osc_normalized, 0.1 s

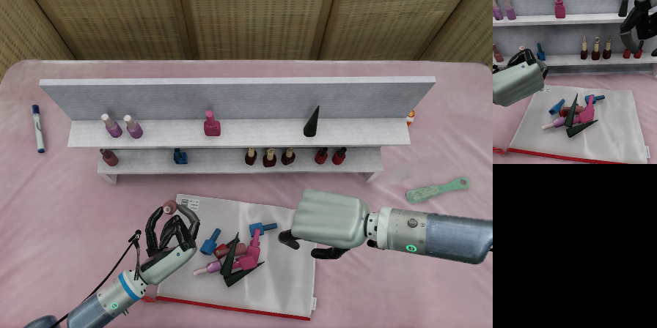R 311 -125 234, -58 25 -77, 34 94 5, 22, tips -27 96 110, -47 120 133, -43 80 86, -55 81 70, -70 83 57. L 395 126 166, 97 17 -18, 16 -98 -5, 25, tips 5 94 118, 22 120 139, 25 80 89, 38 82 73, 54 83 61. Camera 222 -27 857, 36 1 -93, 2 -100 0

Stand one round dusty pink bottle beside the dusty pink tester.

[-0.029, -0.127, -0.048, -0.004, -0.073, -0.094, 0.42, 0.000, 0.000, 0.000, 0.000, 0.000, 0.000, 0.000, 0.000, 0.000, 0.000, 0.000, 0.000, 0.000, 0.000, 0.000, 0.075, 0.110, -0.053, -0.043, 0.094, 0.103, 1.00, 0.000, 0.000, 0.000, 0.000, 0.000, 0.000, 0.000, 0.000, 0.000, 0.000, 0.000, 0.000, 0.000, 0.000, 0.000]
